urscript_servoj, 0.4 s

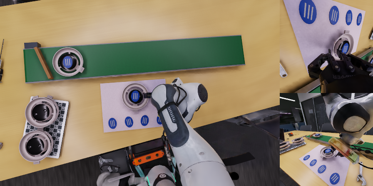R joints 20 9 -24 -138 48 136 -39, 482 41 39, 3 46 -89, 6 89 46, 32. Camera 459 171 893, 5 -10 -99, -8 -99 9
servoj([0.3442, 0.1585, -0.4236, -2.4090, 0.8309, 2.3722, -0.6814])
rq_move(162)

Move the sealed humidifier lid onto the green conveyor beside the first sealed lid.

servoj([0.3470, 0.1582, -0.4288, -2.4106, 0.8306, 2.3739, -0.6822])
rq_move(161)
